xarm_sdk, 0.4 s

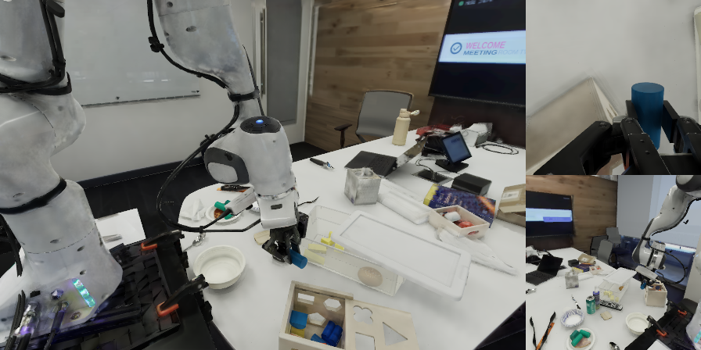R 430 -146 183, 23 -2 -97, 95 20 22, 28. Camera 124 -517 628, 47 77 -43, 85 -52 -1
arm.set_servo_cartesian([430.0, -146.2, 183.1, 167.0, 3.7, 100.8])
arm.set_gripper_position(267)

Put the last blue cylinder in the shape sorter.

arm.set_servo_cartesian([417.8, -217.1, 182.8, 165.8, 5.4, 95.4])
arm.set_gripper_position(2)
